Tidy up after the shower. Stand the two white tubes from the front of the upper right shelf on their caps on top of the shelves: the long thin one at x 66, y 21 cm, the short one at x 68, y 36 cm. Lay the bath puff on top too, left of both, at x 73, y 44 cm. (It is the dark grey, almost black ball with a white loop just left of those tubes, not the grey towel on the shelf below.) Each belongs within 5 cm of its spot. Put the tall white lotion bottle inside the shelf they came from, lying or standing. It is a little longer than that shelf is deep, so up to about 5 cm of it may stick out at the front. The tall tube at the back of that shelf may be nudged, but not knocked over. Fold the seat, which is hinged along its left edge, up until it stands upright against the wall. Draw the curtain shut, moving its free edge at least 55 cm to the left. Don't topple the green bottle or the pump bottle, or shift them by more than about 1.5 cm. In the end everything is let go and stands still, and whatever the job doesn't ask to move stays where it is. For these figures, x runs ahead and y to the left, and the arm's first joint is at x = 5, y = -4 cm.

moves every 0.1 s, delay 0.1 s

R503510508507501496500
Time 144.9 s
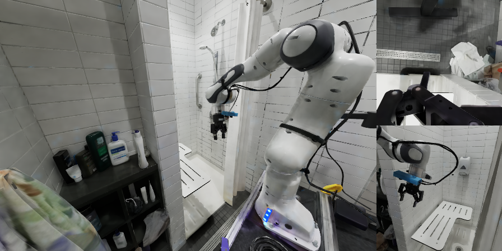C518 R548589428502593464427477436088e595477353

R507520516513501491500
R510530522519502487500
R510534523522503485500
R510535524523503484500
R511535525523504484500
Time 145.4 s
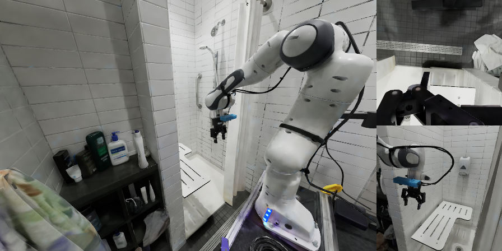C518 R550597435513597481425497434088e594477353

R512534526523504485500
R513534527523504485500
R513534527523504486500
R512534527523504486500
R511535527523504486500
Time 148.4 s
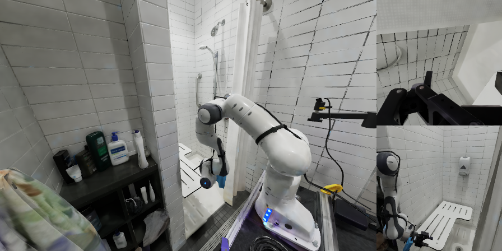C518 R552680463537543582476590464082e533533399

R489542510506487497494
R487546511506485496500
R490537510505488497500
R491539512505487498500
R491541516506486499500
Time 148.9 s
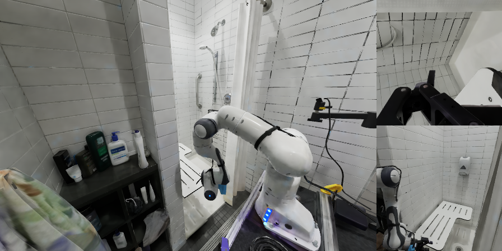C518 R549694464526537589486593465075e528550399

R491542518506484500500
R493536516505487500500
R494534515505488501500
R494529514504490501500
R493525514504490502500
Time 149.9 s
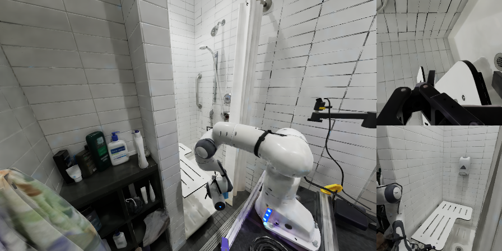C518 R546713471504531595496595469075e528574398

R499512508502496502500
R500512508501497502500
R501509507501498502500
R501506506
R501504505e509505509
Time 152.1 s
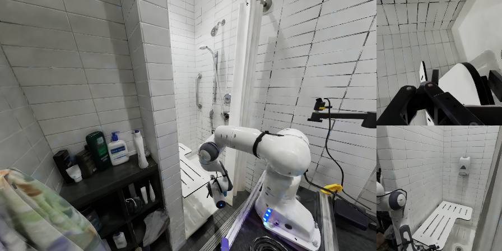C518 R544719482498528596493596472066e535582403

R501513517498501497500
R499512512498500497500
R497511509498500497500
R496511508498500498500e512505508
R497510509498500498500e514505510
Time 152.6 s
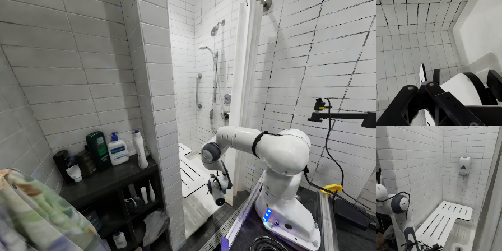C518 R545721489498527596493596473065e540585406

R499510511497500498500
R501508512498501497500
R501507509498500497500
R498507505498500497500
R497508501497500497500
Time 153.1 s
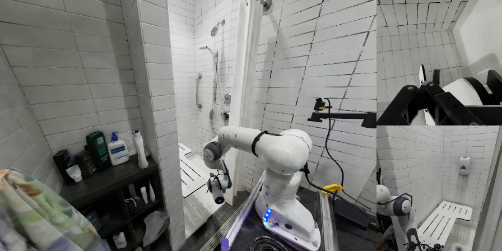C518 R545722492498527596493596473065e543586408

R497507499497500497460
R498507499497500498460
R499506499498500498460
R499504500498500498460
R499502501499500499460e505500504
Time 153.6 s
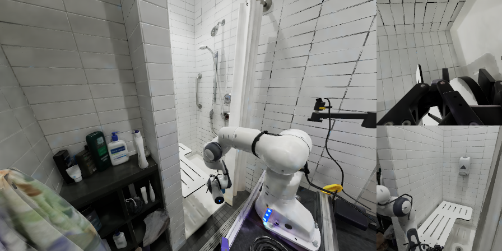C518 R545724492498529596495596471039e544587408

R499498503500500499466
R498495505501500500474
R498495505501500501474
R498495505501500501474
R498495505
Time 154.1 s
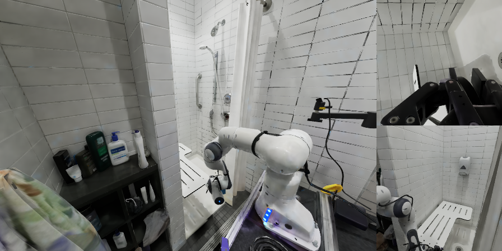C518 R545725491499530595497595470027e544588409

R498495505
R498495505
R498495505
R498495505
R498495505
R498495505
R498495505
R498495505
R498495505
R498495505
R498495505
R498495505
R498495505
R498495505
R498495505
R498495505
R499495502
R500495500
R501495499
R501495499
R501495499
R501495499
R501495499
R501495499
R501495499
R501495499
R501495499
R501495499
R501495499
R501495499
R500495499
R500495499
R500495499
R500495499
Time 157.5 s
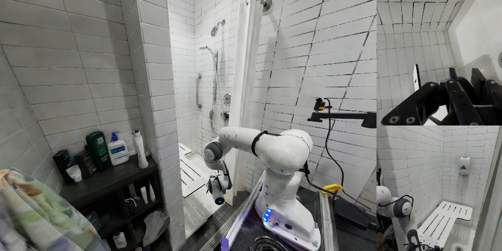C518 R545725491498529596497596471026e545588409

R500496500
R499496500500501500476
R500500500500500500476
R500500500500500500476
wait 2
R501494501501500499490
R502489503503500498490
R503484504504500497490
R504479505505500497490
R504475506506500496490
R505470507507501495490e497483505
R505467508508501495490e497481506
R506463508509501494490
R507460509509501493490
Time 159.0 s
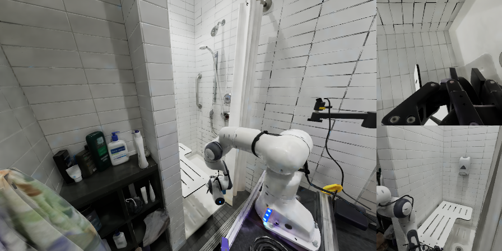C518 R545725491498529596496596471025e545587409

R507458510509501493490
R508457510509501493490
R508455511509501493490
R507452511510501492490
R507449510511501491490
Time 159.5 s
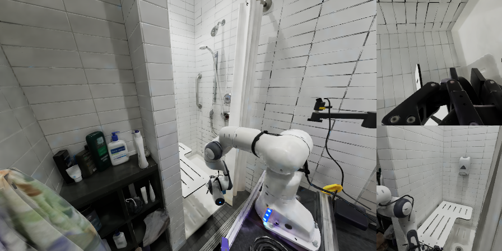C518 R545723491498527596497596473025e545587409

R506447509511501490490e494469507
R504445508512501490490e493469507
R503444507512501489490
R501443506512501489490
R500442505512501489490
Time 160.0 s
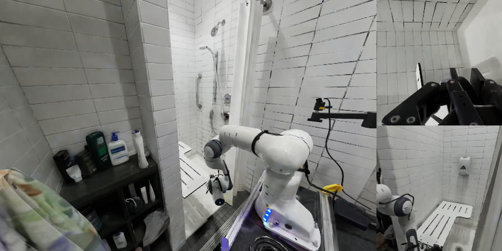C518 R545719490498523597502597477024e544585410

R498440503513501489490
R495438501513501488490
R493436500514501487490
R490434497514501487490
R488433496515501487490
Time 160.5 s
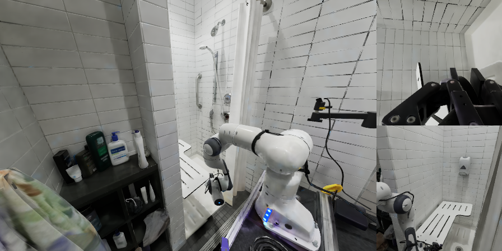C518 R544713490500518598508598482024e543582410

R485432493515500486490
R482432491515500486490
R479432489516499486490
R476432487516499486490
R473432485516499486490e477469487
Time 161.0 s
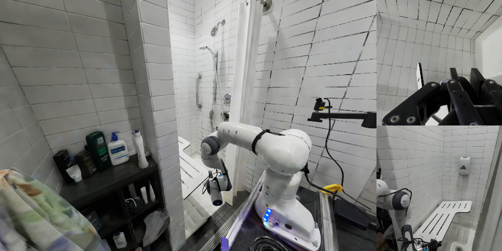C518 R542704488501510600519598490024e539578408

R470433482516499486490e476469485
R467433480516498486490
R464434478515498485490
R461435475516497485490
R464443477513497488490
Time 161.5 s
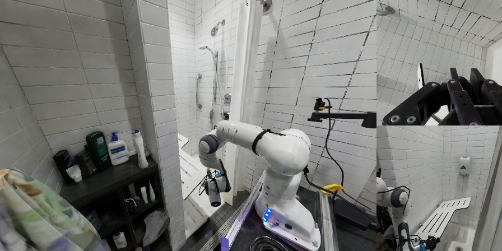C518 R539695486502500600530595500023e536575406

R462444475513497488490
R459445473514497487490
R455444470515497486490
R457449472513497488490
R454450469513496488490
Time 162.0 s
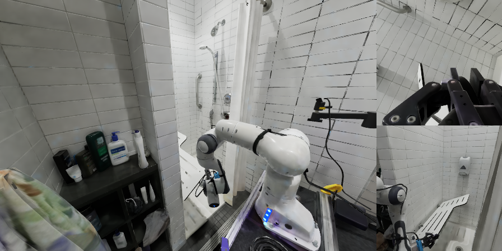C518 R536687483502491600540591507023e532573403

R451451467513496487490
R448450464514496486490
R451455466513496488490
R448456464513496487490
R445458461513496487490
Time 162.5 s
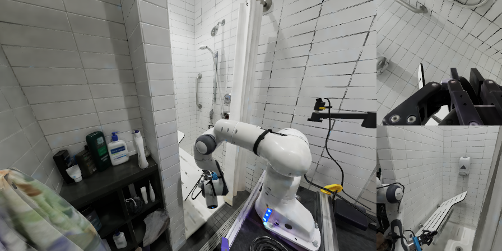C518 R531679480500483599550586515023e529571399

R449463464511496489490
R446464461512496488490
R443464459512495487490
R446469461511495489490
R442469458511495489490
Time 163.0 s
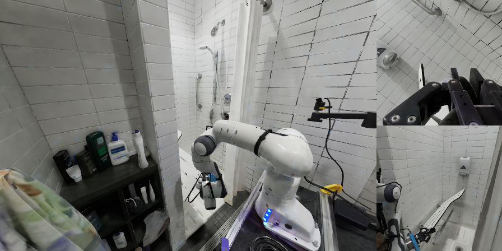C518 R526673476498475597558578521022e526571396

R439470456513494487490
R443474459511494489490
R440475456513493488490
R438477454514493487490
R443481458512493489490
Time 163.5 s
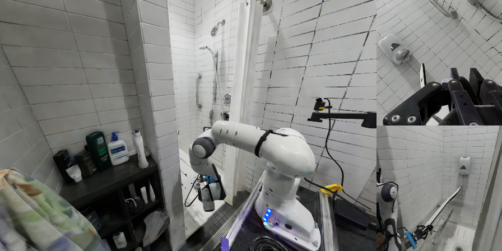C518 R520667471494467594566570528022e523571392

R440483455513493488490
R439486454515492487490
R436487452516492486490
R443492456514492488490
R443494456515492488490
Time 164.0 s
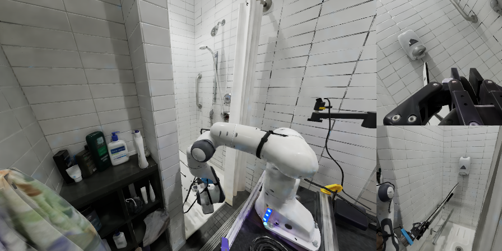C518 R512661465486458590572558538020e520572386

R443496456515493487490
R441497454517493485490
R439498453517492483490
R439500452518492482490
R441502454517492482490
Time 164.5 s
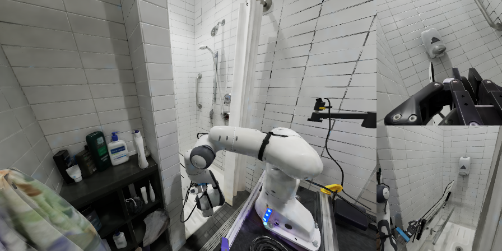C518 R502657458475449583578540548018e517575379

R450505461514494486490
R454508465513495487490
R458509469513496487490
R464510473511496489490
R467511476511496489490
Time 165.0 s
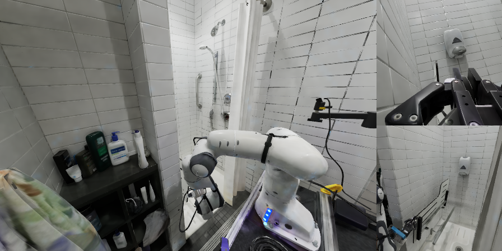C518 R492654450464445575581521555016e515577372

R470511478509497491490e503521488
R472512480509497492490e503520490
R474512482508497493490
R475512483507498493490
R476512484507498494490
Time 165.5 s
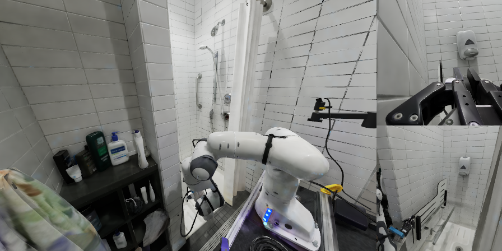C518 R487654446456443570580510559015e515579369

R477512485507498494490
R479512486506499495490
R482512488505499497490e504517494
R484511490505499498490e504517495
R486511491504499498490
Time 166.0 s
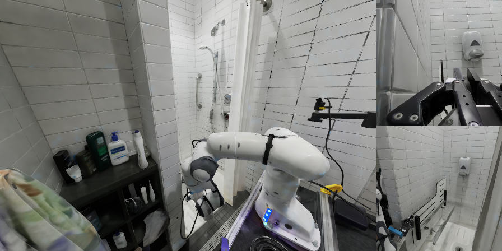C518 R484654444453443568580505559014e515579368

R487511492504499499490
R487511492504499499490
R487511492504499499490
R487511492504500499490
R487511492504500499490
R487511492504500499490
R487511492504500499490
R487511492504500499490
R487511492504500499490
R487511492503500499490
R494506496502500500526
R500500500500500500526
R500500500500500500526
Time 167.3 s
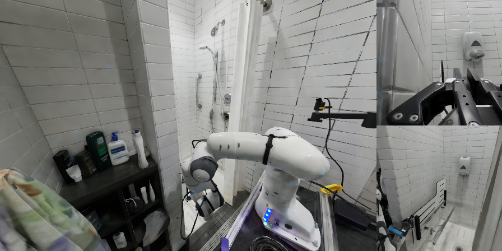C518 R484654444453442567580504560019e515579368

R498507501498500499517
R505506492497501499512
R513502481497501498500
R514505482497501498500
R525502492493504496500
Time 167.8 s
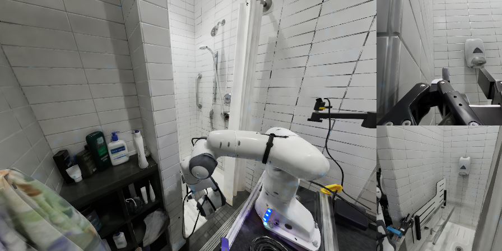C518 R486648440453440565579504561044e514575369

R532499503490506494500
R535497510489508494500
R537495519487510493506
R538496527484512492506
R540497533482513492505
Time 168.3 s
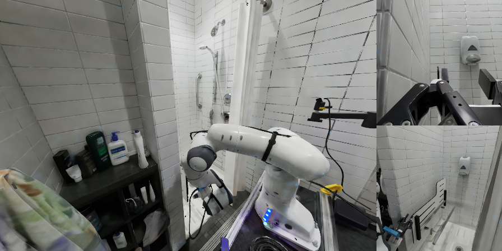C518 R497642439452447570581503559048e512565369

R531501529485511494500
R531501530485511493500
R531502531485510492500
R534502534483511491500
R526505529486509493500
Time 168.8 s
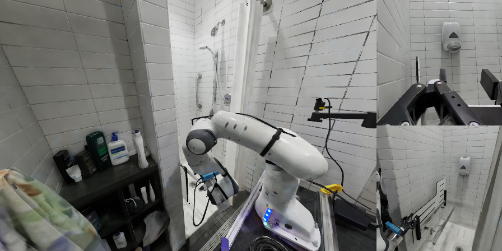C518 R509636446456461581587505549050e514549372

R527503530486509493505
R527502531485510493505
R531501534484510491500
R523503529487509493500
R524501529487509492500
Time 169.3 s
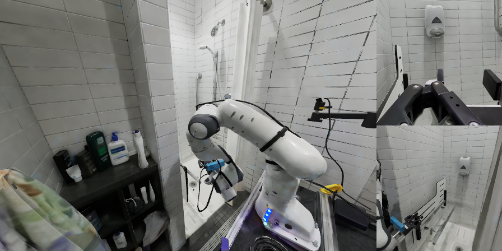C518 R522631454461475589591506541056e518533375

R526501529487509491500
R529500532486510490500
R521502528489508491500
R523501528490508491500
R525501528490508491500
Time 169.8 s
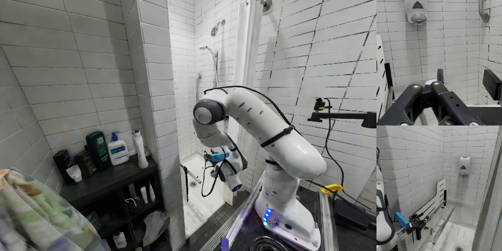C518 R534626461468489594594507533056e526519377

R530500531489508490500
R522501528492507491500
R524500528493506492505e517482503
R526501529493506492505e513486503
R531501531493505491500
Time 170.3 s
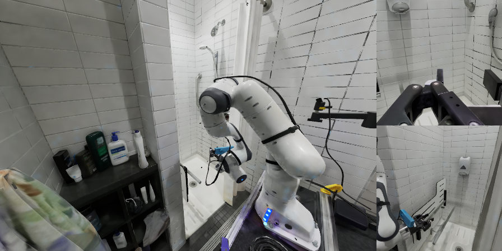C518 R547624466475499597597506525059e533509379

R521502528495504492500
R522501527496503493500
R525502528496503494500e497504500
R532503531496504494500e493508501
R524503529497503495500
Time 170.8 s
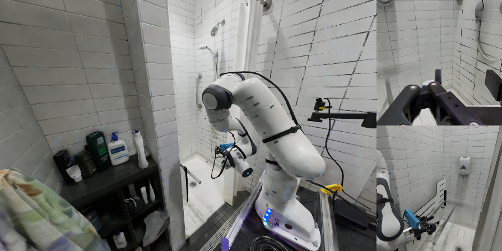C518 R560622471480506598598504520061e537506380

R524504529497502495500
R526506530498501495500e476527500
R534506532498501494500e470535502
R525507530498500494500
R525508532498499493500
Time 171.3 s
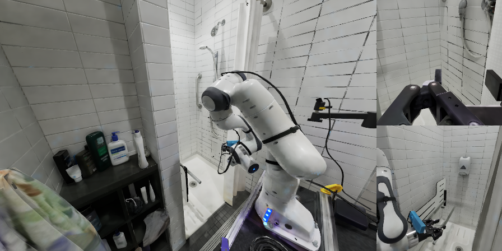C518 R575621474486509599599506514061e537507381

R527507534499499493500e464549502
R534506537499500493500e463555505
R524506536499499493500
R523507538499498493500
R526506540499498493500e468561505
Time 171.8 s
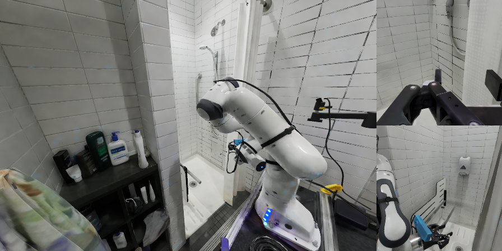C518 R589621476489511599599506510061e531516383

R531504541499499493500e470564507
R526505540499498492500
R521506539499498492500
R517506539499498492500e476563502
R515505538499498493500e477563500
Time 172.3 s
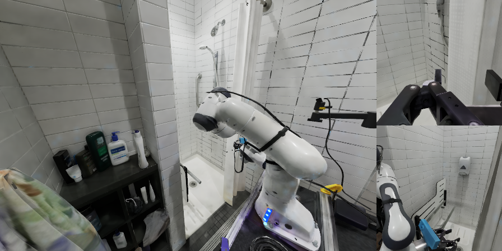C518 R600621479491512599599506508061e525527386

R514505537499498493500
R509505536500497493500
R505504535500497493500e480562491
R503503535500498493500e480562488
R502503535501498493500
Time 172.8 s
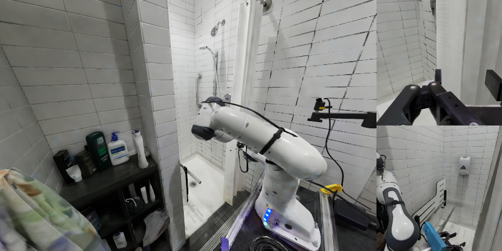C518 R608621481492514599600506507061e522538387

R499503534501497492500
R499503534501497493500e486559487
R498502533501498493500e487555486
R495502532502498493500
R490502531502497493500
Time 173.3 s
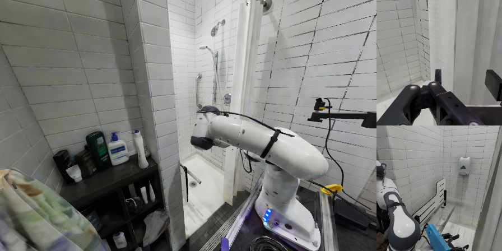C518 R612622482493515599600506506061e519549385

R489502530502497493500
R489503530502498494500
R490503530502498494500
R490504528501498495500
R490504523501497495500
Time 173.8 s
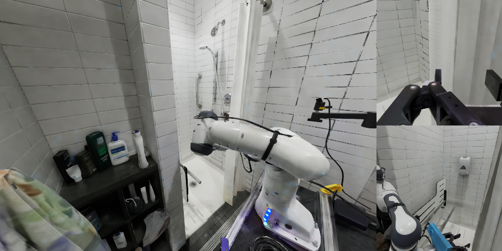C518 R611621485493514599600503507061e517554382

R492504516501498496500
R494503509
R497502504
hold
R500500498
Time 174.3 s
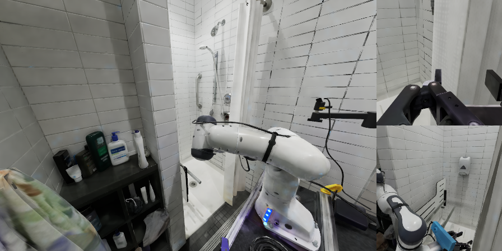C518 R609622490491514599600499509061e516559381

R500500497
R500500497
R500500497
R500500497
R500500497
R500500497
R500500497
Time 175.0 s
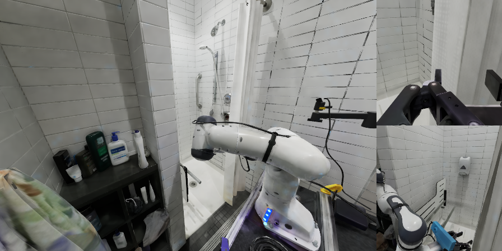C518 R609622490491514599600499509061e516559381

R499500498
hold
hold
hold
hold
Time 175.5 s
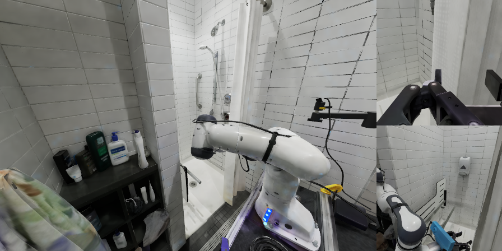C518 R609622490492513599600499508061e516558382

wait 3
R500502514
R499504527
R498505537
R499505542e508515516
R501506539e507517514
